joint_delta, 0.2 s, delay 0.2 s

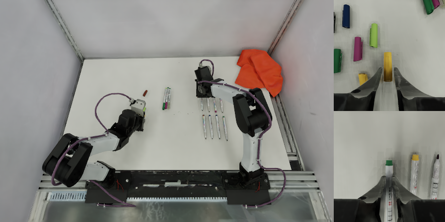R joints 22 117 79 -17 14 18, 454 -143 29, 60 1 -80, 0 -100 0, 9. L joints -27 77 19 25 -7 -4, 298 170 39, 79 -29 -54, -34 -94 0, 11. Camera -165 10 949, 49 3 -87, 1 -100 -3

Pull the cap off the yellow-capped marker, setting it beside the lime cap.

R493512501514498489491 L500504482508503497489
